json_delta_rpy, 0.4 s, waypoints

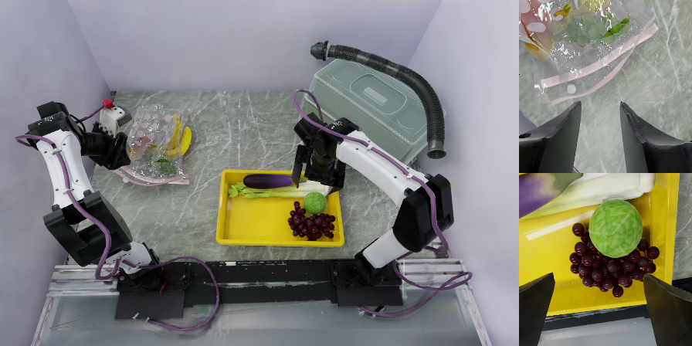R 222 -158 141, 19 -5 -98, -25 -97 0, 87. L 289 381 207, 51 -41 -76, -62 -79 1, 39. Camera -206 22 942, 51 -2 -86, -2 -100 1

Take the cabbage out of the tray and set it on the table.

{"right": {"position": {"x": -3.4, "y": -16.4, "z": -3.0}, "rotation": {"roll": 0.5, "pitch": 2.5, "yaw": 1.4}, "grip": 1.00}, "left": {"position": {"x": 0.0, "y": -0.2, "z": 0.0}}}
